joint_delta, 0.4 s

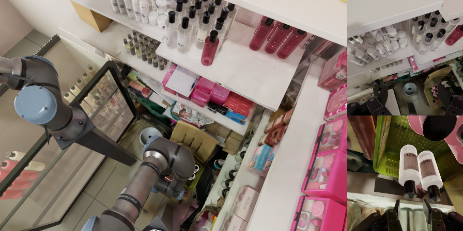R joints 116 36 75 -213 -132 -108, 325 -195 -729, 44 -53 -72, 77 64 0, 44. L joints 72 -126 113 -102 -82 -17, 371 365 302, 46 0 -89, 1 -100 1, 88. Camera 189 -182 645, 23 28 -93, 77 -64 0

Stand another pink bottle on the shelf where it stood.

R546486496555503557499
